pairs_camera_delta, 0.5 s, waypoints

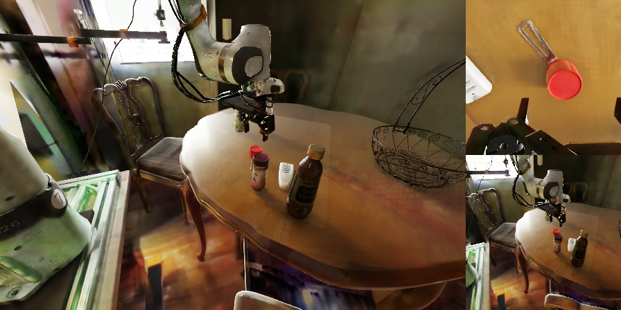R 88 -72 685, 8 78 62, -68 -41 61, 88. Camera 414, 1 -83 -55

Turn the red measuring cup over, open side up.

position x=+7 y=+50 z=+43 rotation rx=+0.0 ry=+0.0 rz=-0.3 grip=-5
